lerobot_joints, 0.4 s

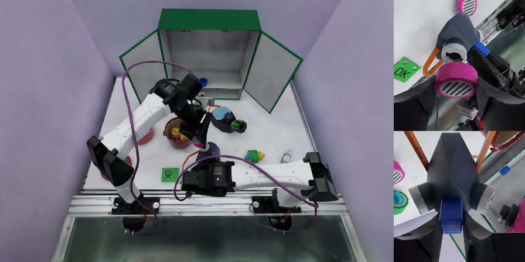R joints 86 92 75 -63 42 -48, 153 -24 178, 67 8 -74, 55 62 56, 24. L joints -40 99 106 -80 25 -13, 204 29 236, -9 -49 -86, -49 -73 47, 52. Camera -107 37 850, 49 0 -87, -1 -100 0
{"right_j1.pos": 85.7, "right_j2.pos": 92.3, "right_j3.pos": 75.1, "right_j4.pos": -63.0, "right_j5.pos": 41.9, "right_j6.pos": -48.3, "right_grip.pos": 29, "left_j1.pos": -40.5, "left_j2.pos": 99.3, "left_j3.pos": 105.8, "left_j4.pos": -79.6, "left_j5.pos": 25.5, "left_j6.pos": -13.2, "left_grip.pos": 63}

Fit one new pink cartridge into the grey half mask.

{"right_j1.pos": 85.7, "right_j2.pos": 92.3, "right_j3.pos": 75.1, "right_j4.pos": -63.0, "right_j5.pos": 41.8, "right_j6.pos": -48.3, "right_grip.pos": 0, "left_j1.pos": -40.8, "left_j2.pos": 99.6, "left_j3.pos": 104.0, "left_j4.pos": -78.5, "left_j5.pos": 24.7, "left_j6.pos": -13.5, "left_grip.pos": 13}
